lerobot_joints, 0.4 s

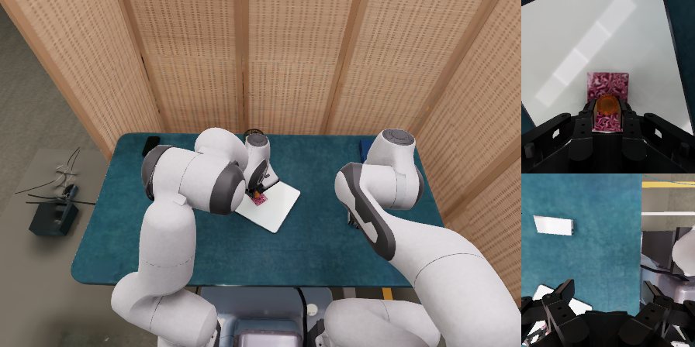R joints 1 -39 0 -155 0 112 45, 316 -247 293, -7 1 -100, -100 -1 7, 85. L joints -18 27 -1 -126 2 153 73, 526 71 33, 0 0 -100, -67 74 0, 27. Camera -148 37 1136, 57 2 -82, 7 -100 3
{"right_j1.pos": 1.1, "right_j2.pos": -39.4, "right_j3.pos": -0.4, "right_j4.pos": -154.9, "right_j5.pos": 0.0, "right_j6.pos": 111.5, "right_j7.pos": 45.3, "right_grip.pos": 100, "left_j1.pos": -17.7, "left_j2.pos": 27.0, "left_j3.pos": -1.3, "left_j4.pos": -125.6, "left_j5.pos": 1.6, "left_j6.pos": 152.8, "left_j7.pos": 72.8, "left_grip.pos": 31}

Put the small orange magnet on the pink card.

{"right_j1.pos": 1.1, "right_j2.pos": -39.4, "right_j3.pos": -0.4, "right_j4.pos": -154.9, "right_j5.pos": 0.0, "right_j6.pos": 111.5, "right_j7.pos": 45.3, "right_grip.pos": 100, "left_j1.pos": -17.5, "left_j2.pos": 27.0, "left_j3.pos": -1.5, "left_j4.pos": -125.4, "left_j5.pos": 1.6, "left_j6.pos": 152.6, "left_j7.pos": 72.8, "left_grip.pos": 8}
